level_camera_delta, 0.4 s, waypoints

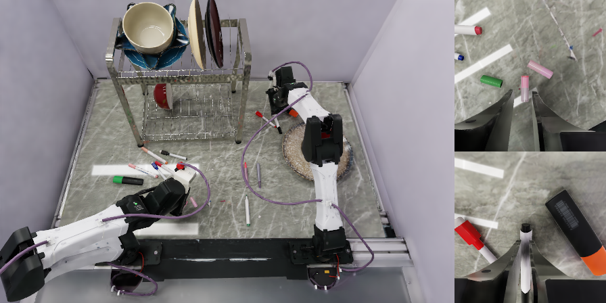R 219 938 741, -12 86 50, 97 -1 24, 12. L -130 891 331, 34 71 61, 88 0 -48, 23. Camera 956, 2 87 50, 100 -2 0

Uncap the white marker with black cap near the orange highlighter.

R494465481497504501488 L508499502499499495538
